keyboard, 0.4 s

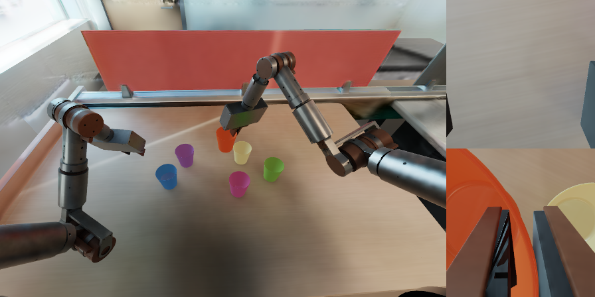R 52 495 541, -23 96 18, 87 11 48, 6. L -307 523 460, 15 91 39, 98 -9 -16, 46. Base. Head 0 47. Camera 678, 1 74 68, 100 -2 0

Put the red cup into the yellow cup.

R> d63 w25 x6 L> x1
